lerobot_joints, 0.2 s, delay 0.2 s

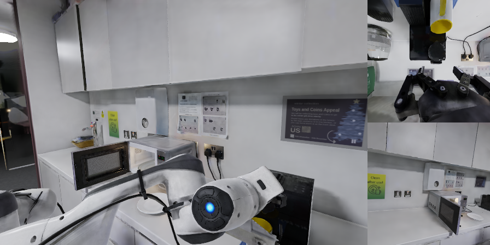R joints -121 76 90 -90 -23 147 -58, 467 -656 267, 94 -5 -33, 5 100 0, 88. Camera -101 -770 560, 80 58 -14, 58 -81 -2
{"j1.pos": -120.5, "j2.pos": 76.4, "j3.pos": 89.6, "j4.pos": -90.1, "j5.pos": -22.5, "j6.pos": 146.9, "j7.pos": -58.3, "grip.pos": 100}

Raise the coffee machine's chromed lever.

{"j1.pos": -120.8, "j2.pos": 75.8, "j3.pos": 89.1, "j4.pos": -90.6, "j5.pos": -22.4, "j6.pos": 147.2, "j7.pos": -58.0, "grip.pos": 100}
